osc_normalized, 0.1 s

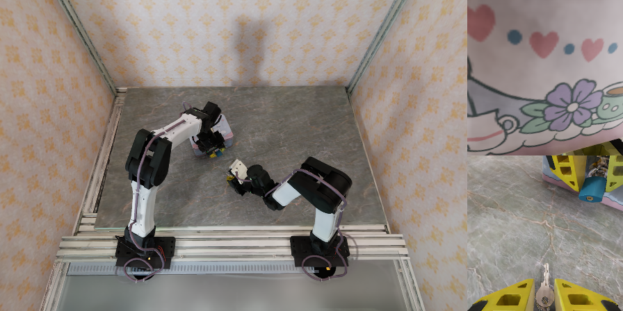R 265 5 30, 53 68 -50, 80 -60 3, 12. L 369 60 49, 1 -30 -95, 40 -87 28, 23. Camera -162 6 963, 49 -1 -87, -1 -100 1

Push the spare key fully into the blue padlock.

[0.000, 0.000, 0.000, 0.000, 0.000, 0.000, 0.83, 0.000, 0.000, 0.000, 0.000, 0.000, 0.000, 1.00]
